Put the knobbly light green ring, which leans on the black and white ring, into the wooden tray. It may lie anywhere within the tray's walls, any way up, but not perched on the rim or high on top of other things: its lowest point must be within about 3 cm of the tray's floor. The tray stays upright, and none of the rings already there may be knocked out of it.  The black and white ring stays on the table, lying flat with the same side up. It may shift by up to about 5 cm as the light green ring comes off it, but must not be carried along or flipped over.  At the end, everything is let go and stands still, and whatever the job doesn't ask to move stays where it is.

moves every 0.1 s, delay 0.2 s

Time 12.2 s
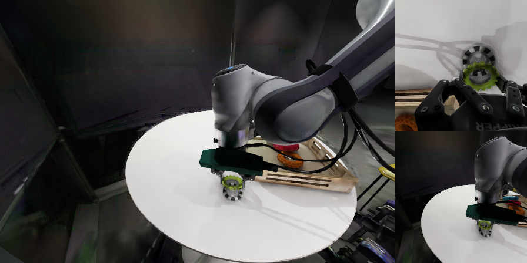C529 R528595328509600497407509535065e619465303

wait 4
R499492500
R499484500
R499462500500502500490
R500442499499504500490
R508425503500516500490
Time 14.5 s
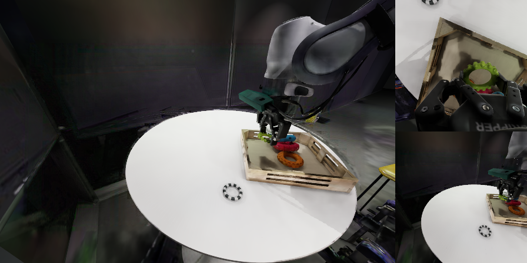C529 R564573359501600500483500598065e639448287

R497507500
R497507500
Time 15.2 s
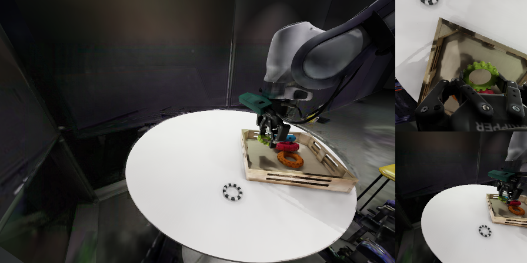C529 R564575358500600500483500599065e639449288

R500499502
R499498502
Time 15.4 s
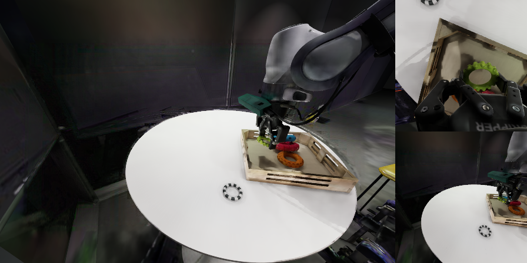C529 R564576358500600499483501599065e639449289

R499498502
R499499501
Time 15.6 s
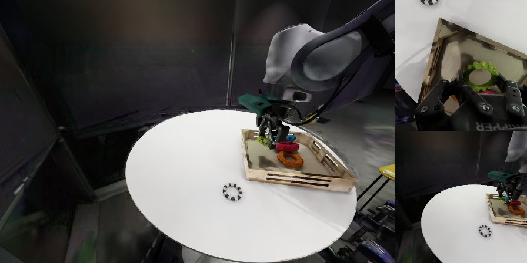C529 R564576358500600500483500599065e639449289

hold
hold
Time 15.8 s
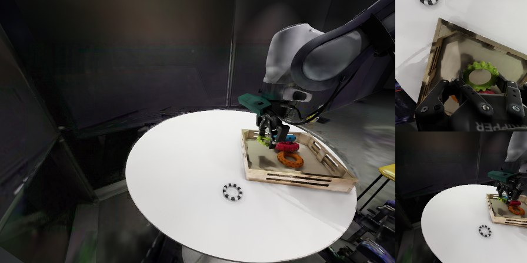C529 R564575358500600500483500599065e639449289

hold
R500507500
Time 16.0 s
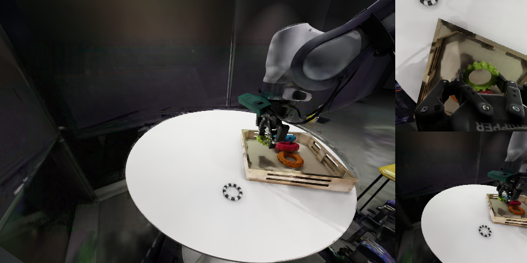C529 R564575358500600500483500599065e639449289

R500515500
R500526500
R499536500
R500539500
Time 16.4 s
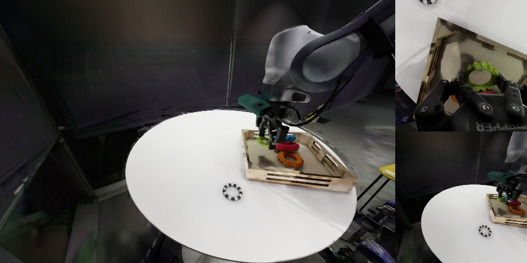C529 R564577358500600500483500599065e638450290

R501538499
R502532499
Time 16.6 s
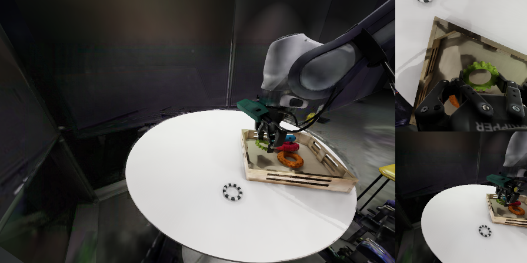C529 R563582359500600500483500599065e637451293

R502525498
R501517498
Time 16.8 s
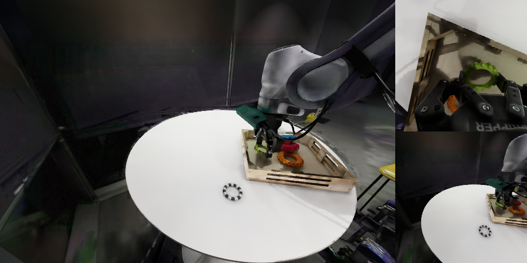C529 R563587359500600499483501599065e636453297

R501511498
R501505498
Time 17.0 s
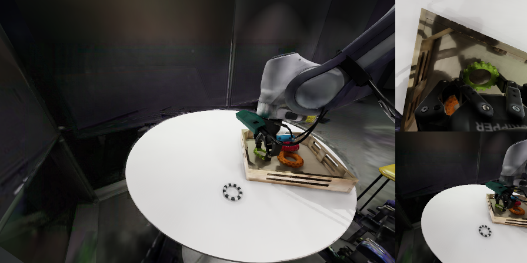C529 R563591359500600498483501599065e636455299

R501502498
R502501499
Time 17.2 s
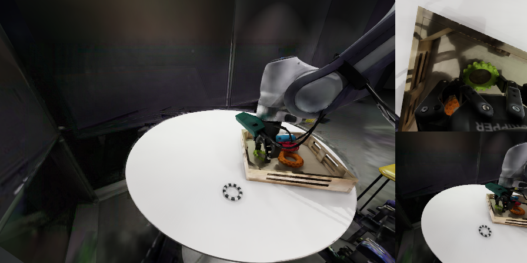C529 R563593359500600498483502599065e635456300

R502501499
R502501499
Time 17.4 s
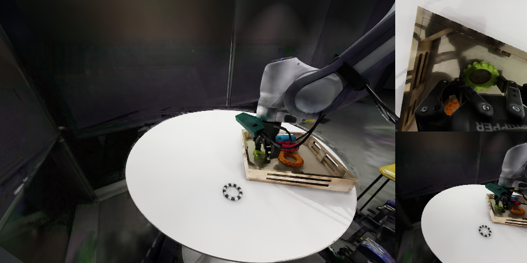C529 R563593359500600498483502599065e635456300

R502501498
R502500498
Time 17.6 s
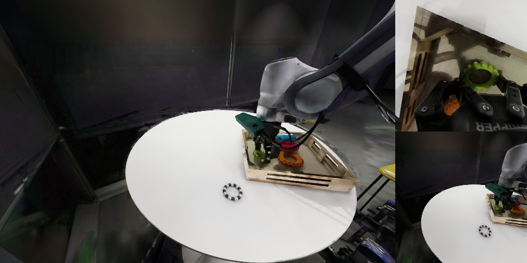C529 R563593359500600499483501599065e635456300

R503499498
R503499498
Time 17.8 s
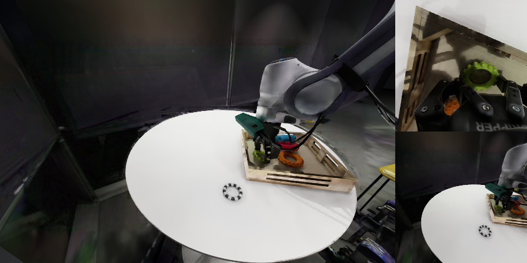C529 R563594359500600499483501599065e634456300

R503498499
R502497499
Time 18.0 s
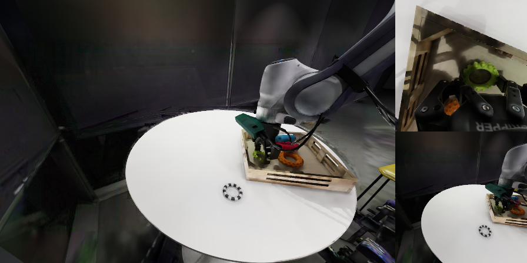C529 R563594359500600499483501599065e634456300

R501497499
R501497499
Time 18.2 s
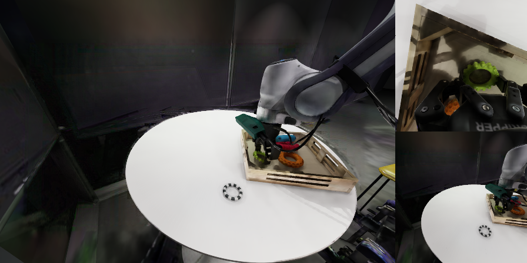C529 R563594359500600499483501599065e634456300

R501498499
hold
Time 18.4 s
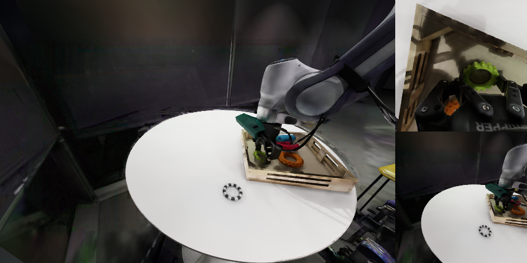C529 R564594359500600500483500599065e634456299

hold
R499500500500501500523
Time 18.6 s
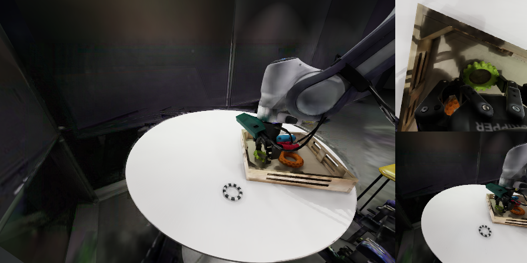C529 R564593358500600500483500599065e634455299

R499500500500501500523
R499499500500500500523
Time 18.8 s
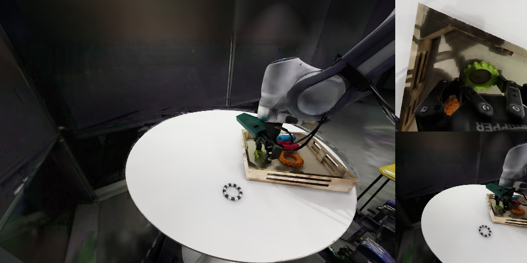C529 R564593358500600500483500599065e635455299

R499499500500500500515
R499490500500500500506
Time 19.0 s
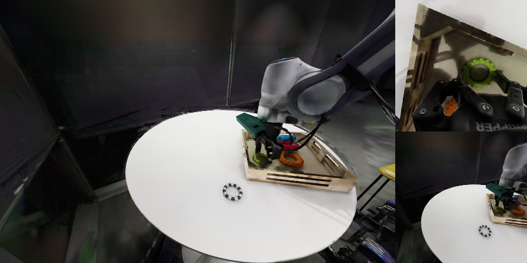C529 R564593358500600500483500599077e635455299

R500481500
R500462500
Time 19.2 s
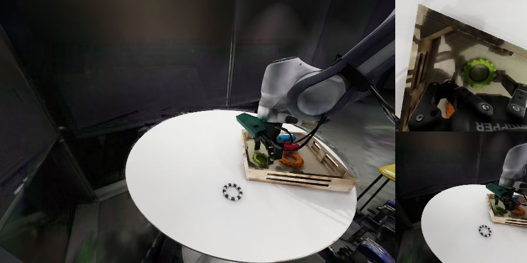C529 R564593358500600500483500599088e635455299

R501446498
R501436496
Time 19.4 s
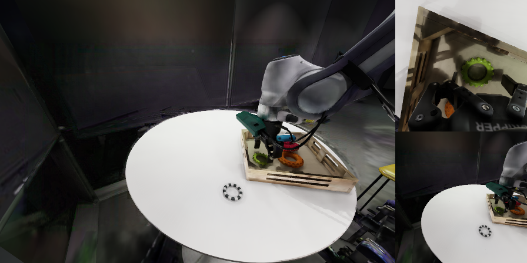C529 R563591359500600501484499599087e635454297

R500433496497498500500
R500445496497498500500
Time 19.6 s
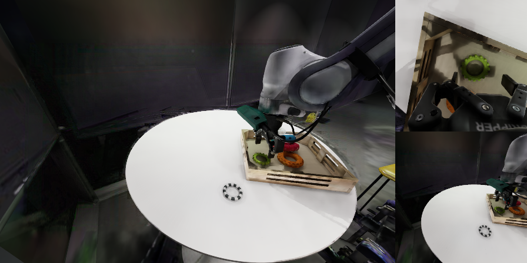C529 R564584359500600502485498599087e637452293

R500459497497498500500
R500477497496498500500
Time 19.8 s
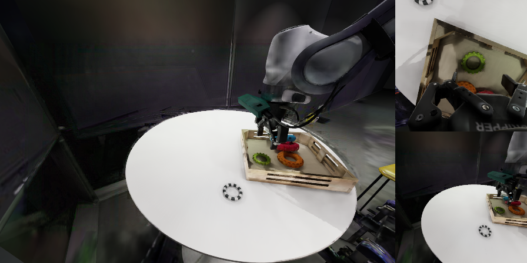C529 R564574359500600503485497599087e639449288

R499491498496498500500
R498498498495498501500
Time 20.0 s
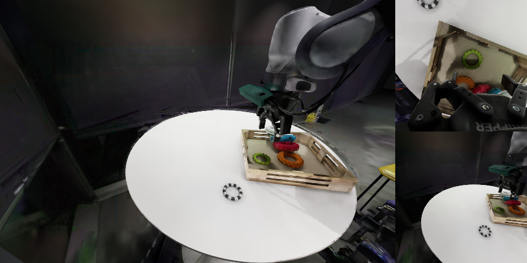C529 R564567359501600504485496599087e640447284

R497500499495498501500
R497500499495498501500
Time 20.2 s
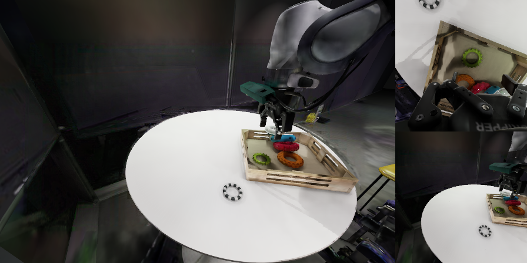C529 R564566359501600504485496599087e640447283

R498500499496498501500
R497500501496498501500
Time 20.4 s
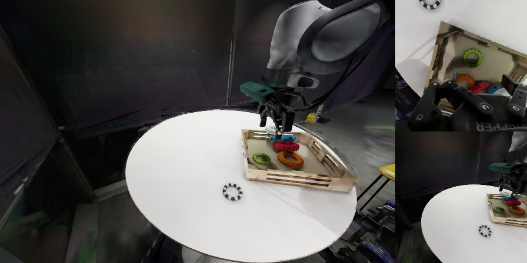C529 R564566358501600503485497599087e641447283

R497500501
R497501502
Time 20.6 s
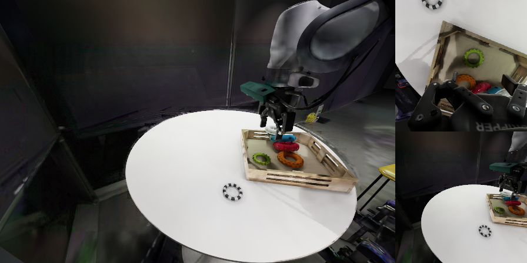C529 R564566358500600502484499599087e641447283

R497502501
R498502501
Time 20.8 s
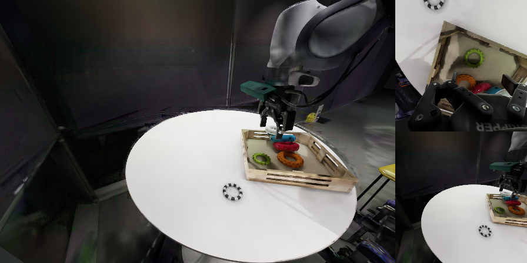C529 R564565358500600500483500599087e641447283

hold
hold
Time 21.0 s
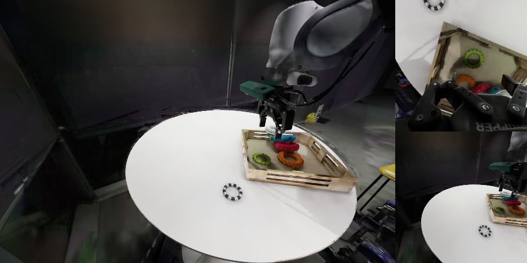C529 R564566359500600499483501599087e640447284

hold
hold
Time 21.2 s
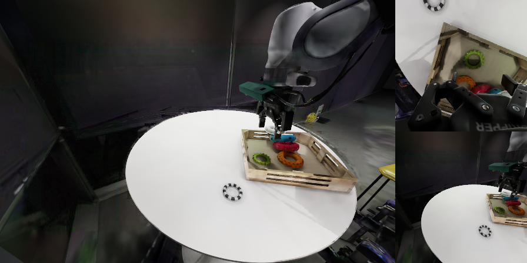C529 R563566359500600499483501599087e640447284

hold
hold
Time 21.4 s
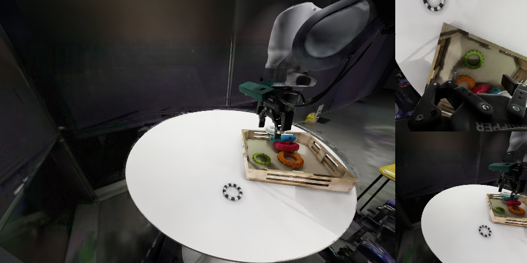C529 R563566359500600499483501599087e640447285

hold
hold
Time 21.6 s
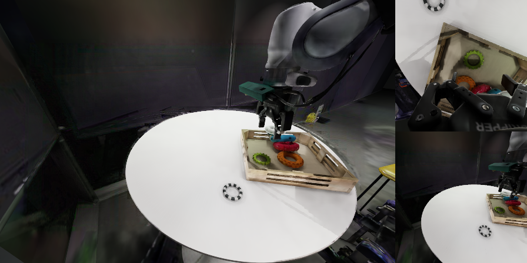C529 R563566359500600499483501599087e640447285

hold
hold
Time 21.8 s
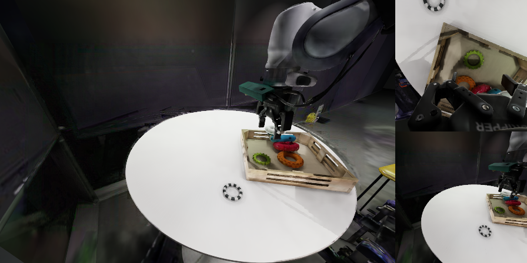C529 R563566359500600499483501599087e640447285

hold
hold
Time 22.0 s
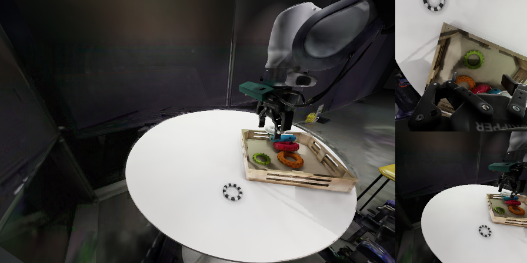C529 R563566359500600499483501599087e640447285

hold
hold
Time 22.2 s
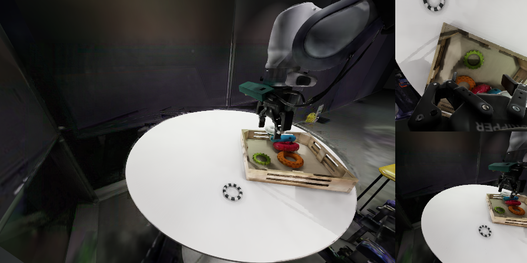C529 R563566359500600499483501599087e640447285

hold
